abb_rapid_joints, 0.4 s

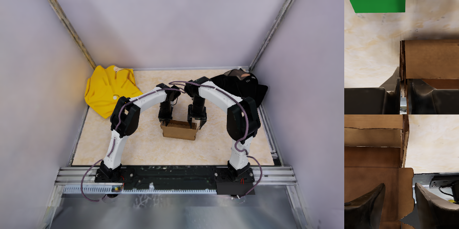R joints 30 111 90 -80 -8 35, 233 -122 105, -25 3 -97, -11 -99 0, 44. L joints -38 131 105 -72 4 -30, 274 47 32, -16 3 -99, -15 -99 0, 7. Camera -111 -19 855, 49 3 -87, 0 -100 -3
T_ROB_R: MoveAbsJ [30.4,111.3,90.4,-80.1,-7.5,35.3], vmax, fine, tool0;
T_ROB_R: g_MoveTo 44.1;
T_ROB_L: MoveAbsJ [-38.2,130.6,105.0,-72.1,4.2,-30.2], vmax, fine, tool0;
T_ROB_L: g_MoveTo 7.3;

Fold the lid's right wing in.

T_ROB_R: MoveAbsJ [30.9,110.2,88.6,-79.6,-8.3,35.6], vmax, fine, tool0;
T_ROB_R: g_MoveTo 20.0;
T_ROB_L: g_MoveTo 0.0;
